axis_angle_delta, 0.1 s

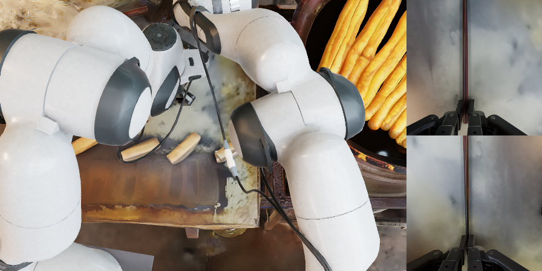R 688 64 13, -3 1 -100, 41 91 0, 7. L 480 153 13, 5 -2 -100, -41 -91 0, 11. Camera -21 -5 1228, 32 5 -95, 15 -99 0

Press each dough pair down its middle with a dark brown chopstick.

right position: 0.0 -0.2 -0.1; rotation: -0.44 0.10 -0.89 0.1; gripper: 0.0
left position: -0.1 0.2 -0.4; rotation: -0.98 0.21 0.01 0.4; gripper: 0.0
